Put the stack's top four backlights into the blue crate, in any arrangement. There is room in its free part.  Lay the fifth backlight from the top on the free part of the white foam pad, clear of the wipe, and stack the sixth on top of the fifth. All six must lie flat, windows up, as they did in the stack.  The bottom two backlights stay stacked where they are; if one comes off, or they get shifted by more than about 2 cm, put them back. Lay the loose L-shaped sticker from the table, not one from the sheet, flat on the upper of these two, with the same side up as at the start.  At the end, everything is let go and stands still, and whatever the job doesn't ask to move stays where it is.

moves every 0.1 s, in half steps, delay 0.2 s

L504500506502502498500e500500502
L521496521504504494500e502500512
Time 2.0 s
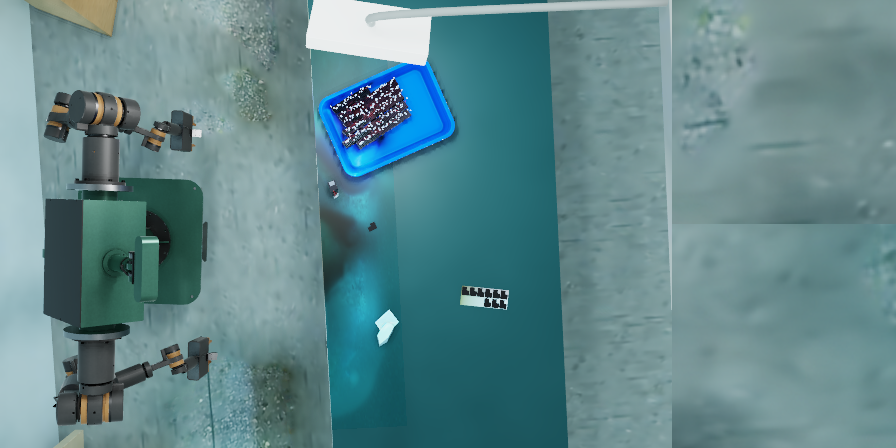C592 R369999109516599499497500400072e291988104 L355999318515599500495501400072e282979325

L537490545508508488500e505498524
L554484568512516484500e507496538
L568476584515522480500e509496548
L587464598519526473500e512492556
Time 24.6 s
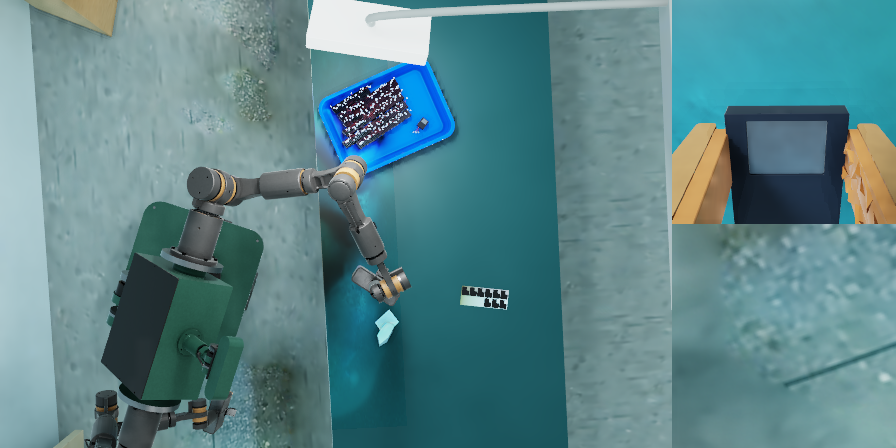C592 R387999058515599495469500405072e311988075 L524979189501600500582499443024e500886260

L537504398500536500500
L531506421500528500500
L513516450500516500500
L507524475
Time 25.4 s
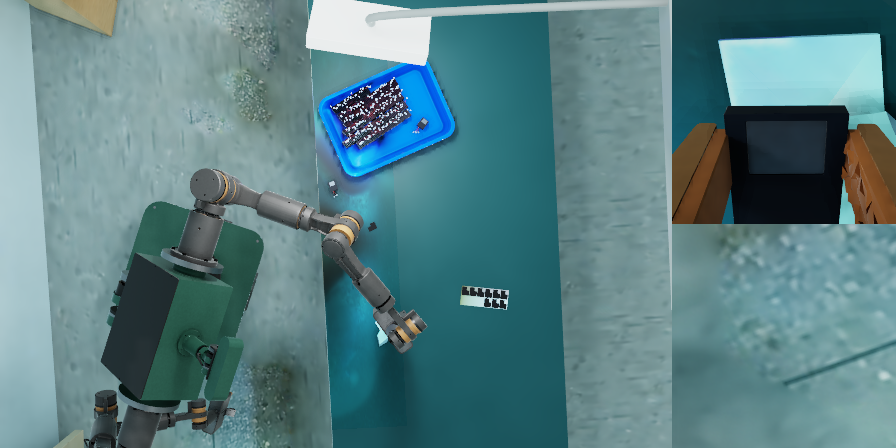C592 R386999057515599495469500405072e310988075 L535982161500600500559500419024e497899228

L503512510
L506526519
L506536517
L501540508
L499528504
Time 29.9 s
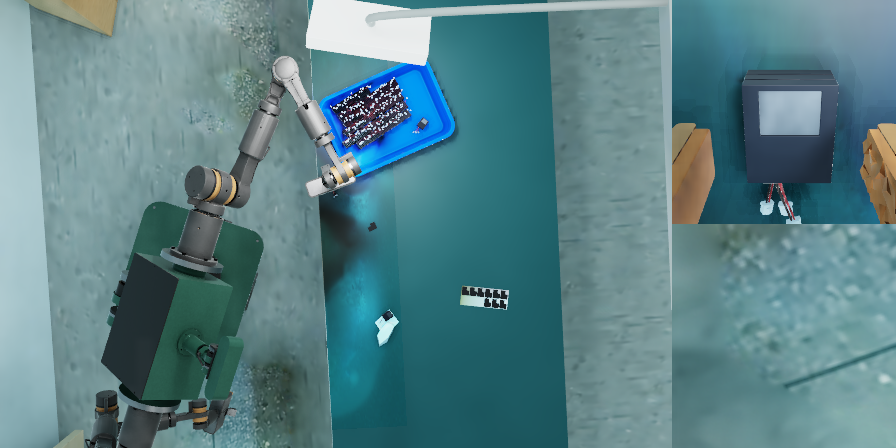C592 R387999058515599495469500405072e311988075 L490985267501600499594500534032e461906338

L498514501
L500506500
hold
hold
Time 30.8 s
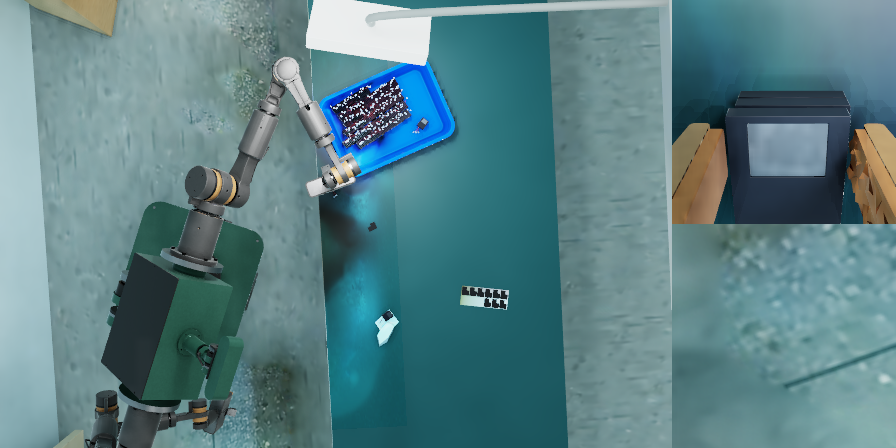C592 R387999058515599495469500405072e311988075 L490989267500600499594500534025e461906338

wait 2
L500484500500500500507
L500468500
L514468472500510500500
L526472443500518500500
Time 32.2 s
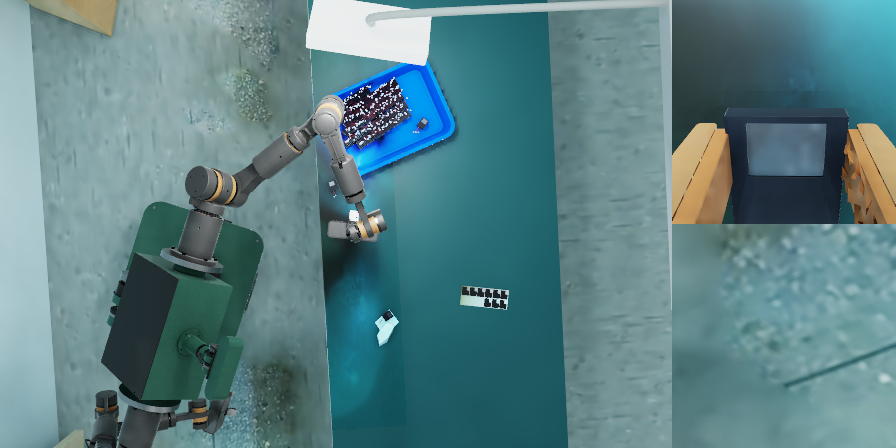C592 R387999058515599495469500405072e311988075 L507980229500600500599500486024e490883300

L549494384500540500500
L548494386500540500500
L547494382500542500500
L547496384500542500500
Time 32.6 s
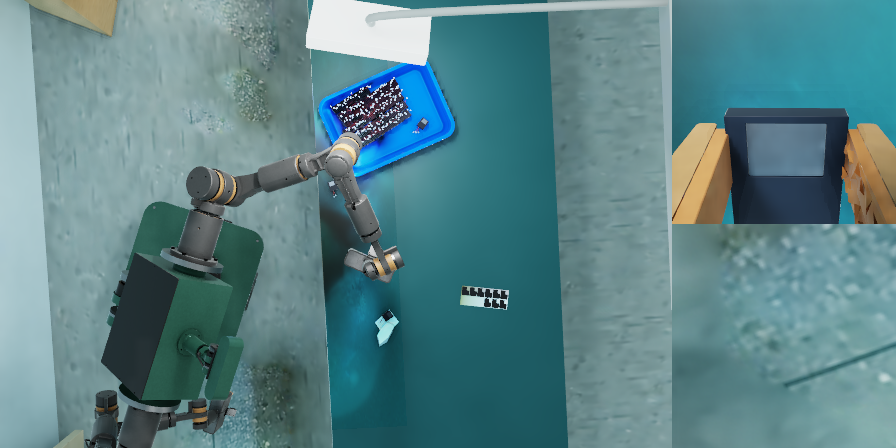C592 R387999058515599495469500405072e311988075 L519978204500600500590500456024e498883275

L547496384500540500500
L544496387500540500500
L538500402500536500500
L529506419500528500500
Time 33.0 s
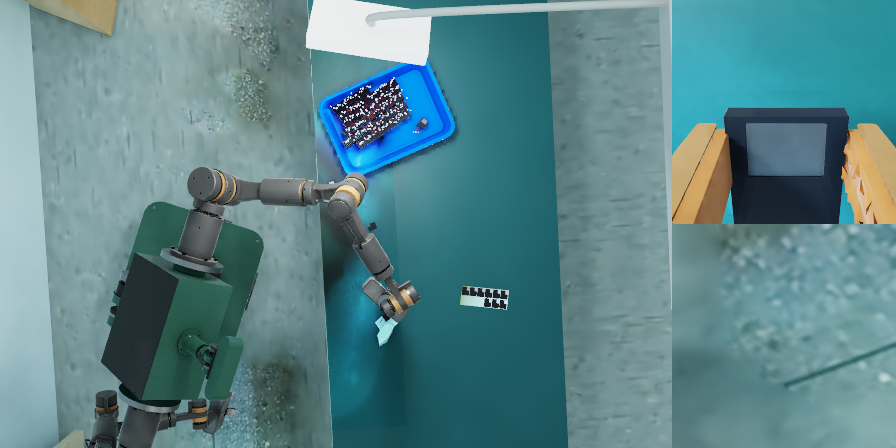C592 R387999058515599495469500405072e311988075 L531976180500600500572500430024e500888250

L514516453500514500500
L508522479
L502514493
hold
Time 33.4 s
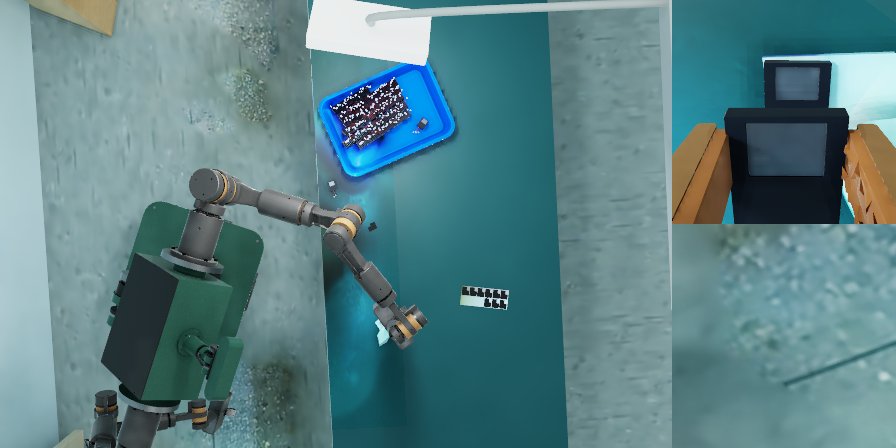C592 R386999057515599495469500405072e310988075 L536978164500600500559500419024e498895232

hold
hold
L500518500
L497534499
L496542499
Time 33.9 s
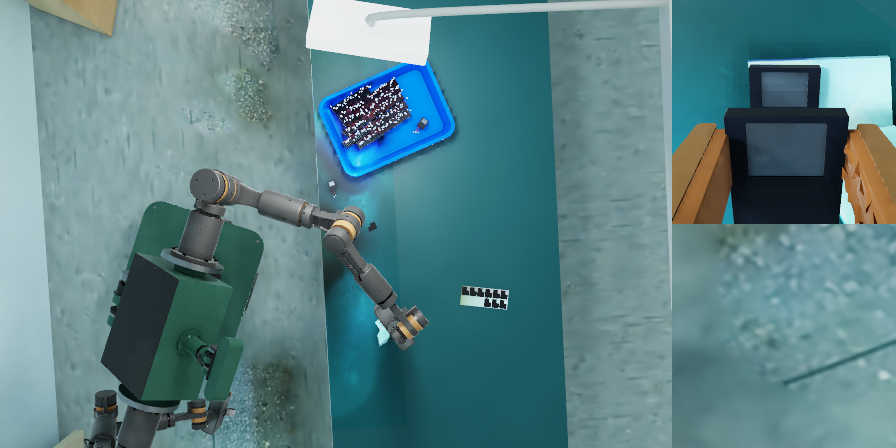C592 R386999057515599495469500405072e310988075 L536980164500600500559500419024e498897230

L497544499500502500500
L498532501
L496516501
L498506501
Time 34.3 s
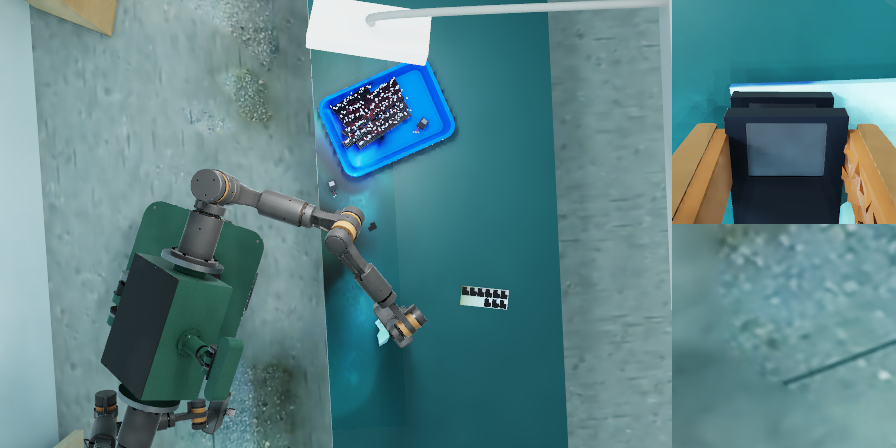C592 R386999057515599495469500405072e310988075 L535988164500600500559500419024e498901230

hold
hold
hold
L500500500500500500514
L500500500500500500509
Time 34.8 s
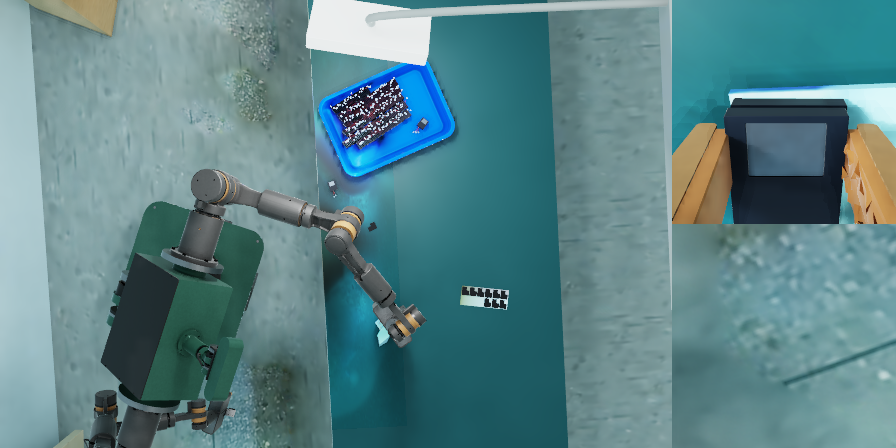C592 R386999057515599495469500405072e310988075 L535989164500600500558500419024e498902230

hold
hold
hold
hold
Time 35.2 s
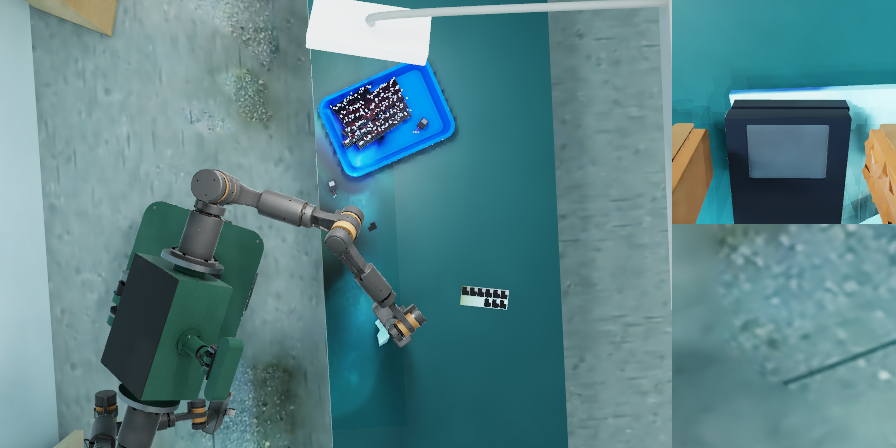C592 R386999057515599495469500405072e310988075 L535989164500600500558500419033e498902230

hold
L500482500
L500466500
L498468526
L491474551500504500500
L489482588500508500500
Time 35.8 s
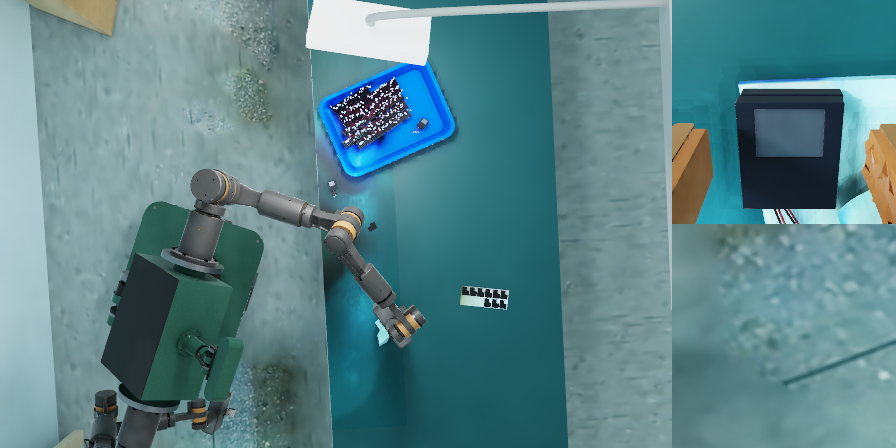C592 R386999057515599495469500405072e310988075 L535986164500600500558500418033e498900232

L482490613500510500500
L481494622500508500500
L482496624500508500500
L481498626498508501500
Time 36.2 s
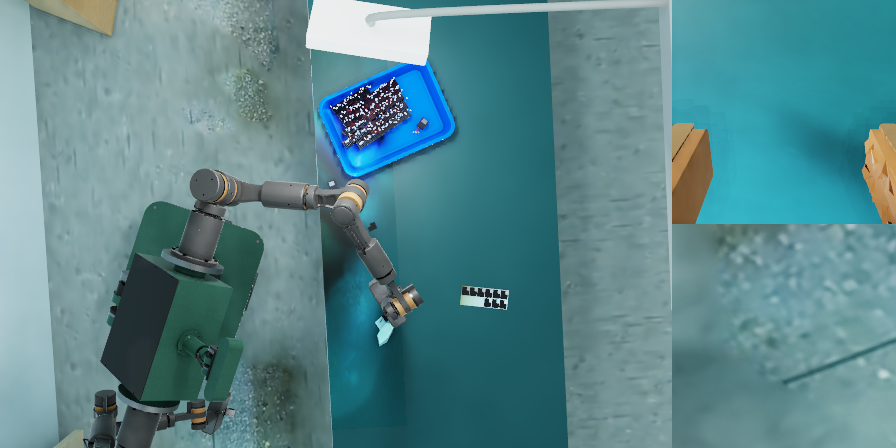C592 R386999057515599495468500405072e310988075 L531984183499600501552501415033e502893252

L482498626498508501500
L481498622500510500500
L481498620499508498500
L484502600497506499500
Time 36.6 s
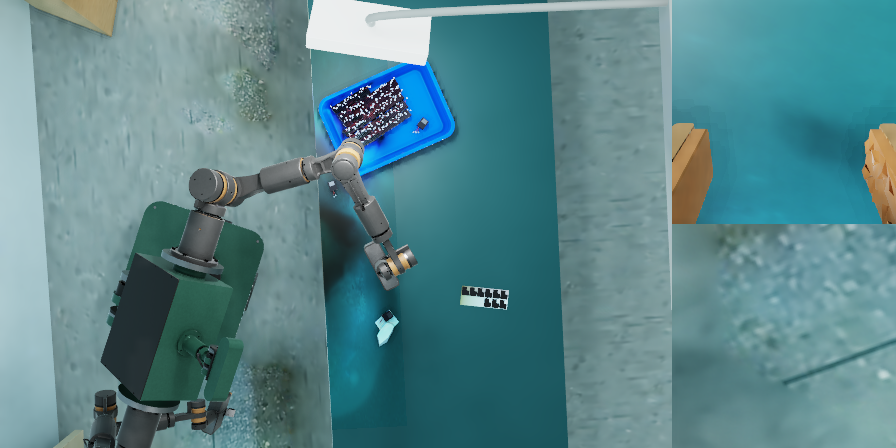C592 R386999057515599495469500405072e310988075 L526983210499600501545501411033e500891279

L486506580498506501500
L491514551
L495520523
L499514509
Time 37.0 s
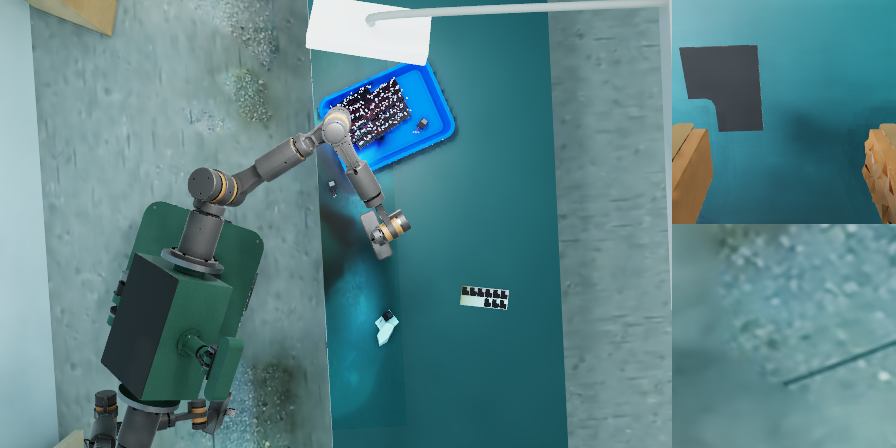C592 R386999057515599495469500405072e310988075 L523984230500600500541500409033e494893299

L501504502
hold
hold
L501512504500498500500
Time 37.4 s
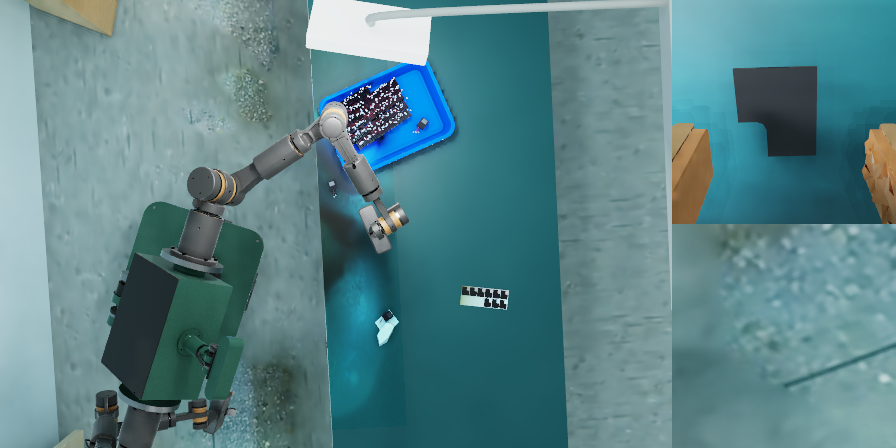C592 R387999058515599495469500405072e311988075 L522986233500600500541500409033e493894302

L502524508500494500500
L500524506
L501518502
L500514500
L500510500
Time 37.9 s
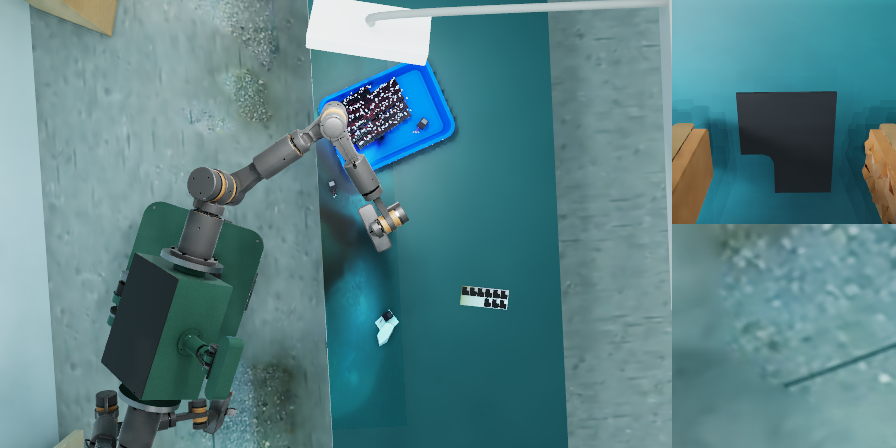C592 R387999058515599495469500405072e311988075 L522990234500600500543500410033e493896302

L500506500
hold
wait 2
L500500500500500500487
L500500500500500500487
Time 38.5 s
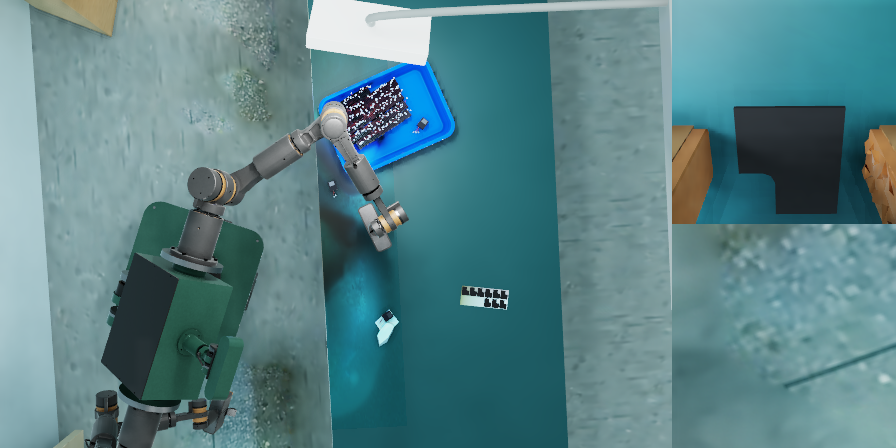C592 R387999058515599495469500405072e311988075 L522992234500600499543499410033e493896302

L500502500500500500493
hold
hold
hold
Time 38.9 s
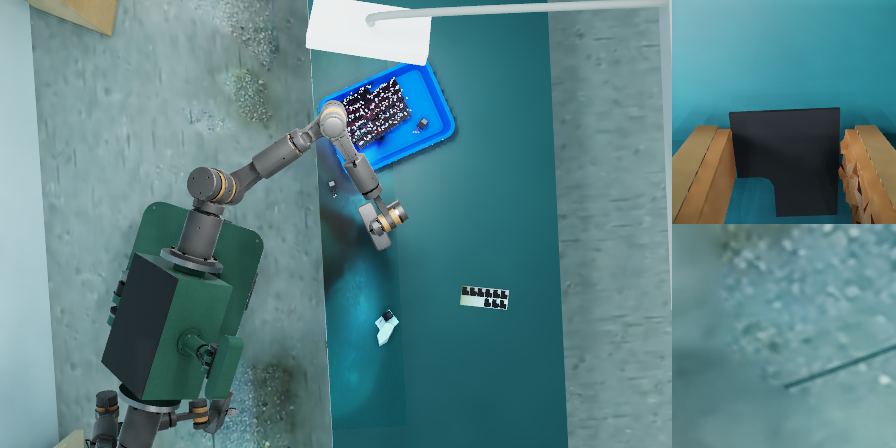C592 R388999058515599495470500405072e311988075 L522992235500600500544500410023e493896303

L499484498
L498468501
L487470512500486500500
L474476525500474500500
L469482533500458500500
L465486536500442500500
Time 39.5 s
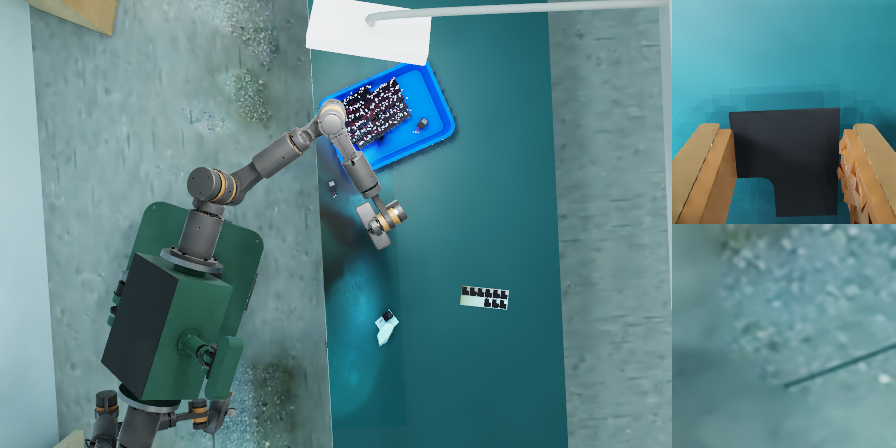C592 R387999057515599495469500405072e311988075 L520987236500600500550500414022e491895305

L459488543500438500500
L454490548500438500500
L455490548500440500500
L452490547500440500500
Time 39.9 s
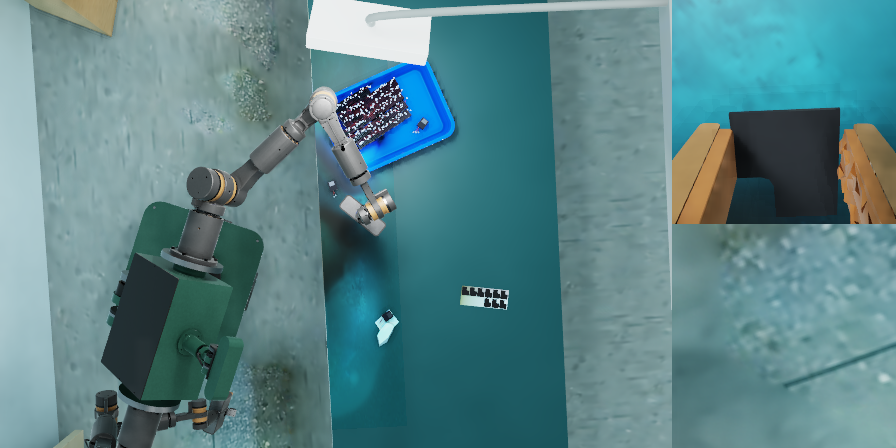C592 R387999057515599495469500405072e311988075 L512984244500600500582500443022e485895315

L452490547499438498500
L455490548499438498500
L459492543498440501500
L462494538498440501500
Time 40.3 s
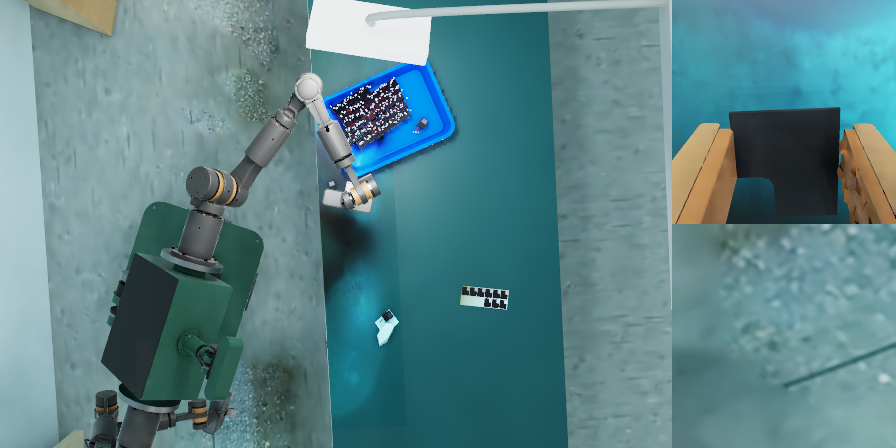C592 R387999057515599495469500405072e311988075 L501982255500600500599500487022e475898326

L465496534500450500500
L470498531500460500500
L478510522500478500500
L487520512
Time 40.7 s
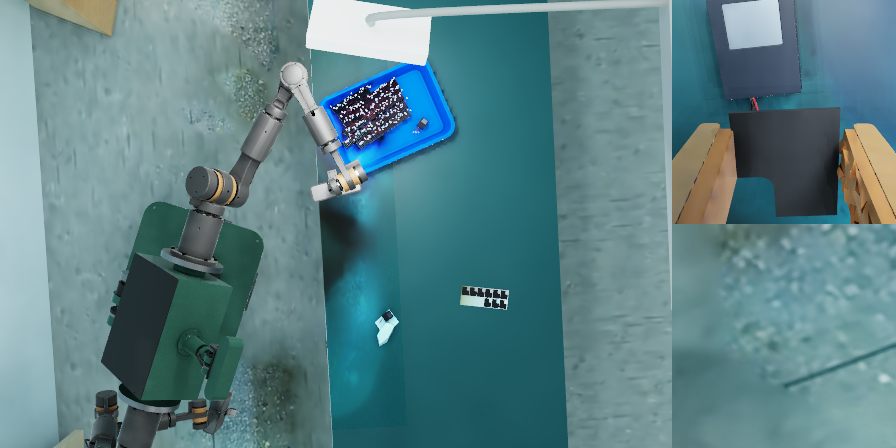C592 R387999057515599495469500405072e311988075 L493981263500600500596500528022e466903334

L494512506
L499502503
hold
hold
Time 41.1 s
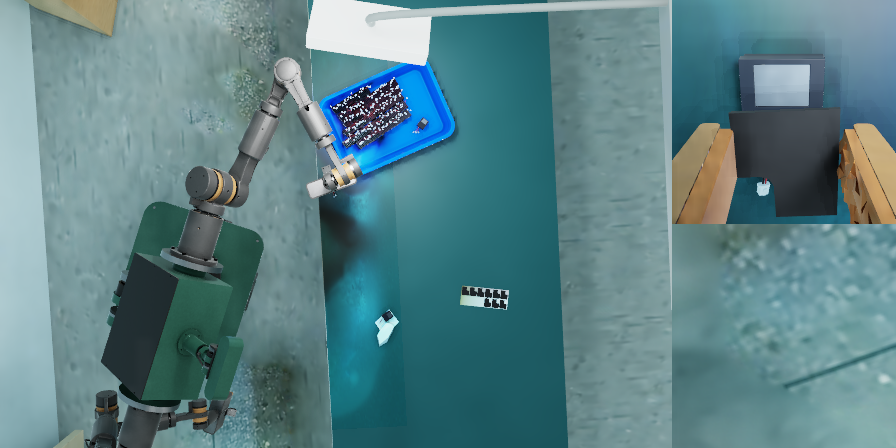C592 R387999057515599495469500405072e311988075 L491983266500600500594500534022e462906337

L498514501
L498524501
L496526501
L496524501
L498518501
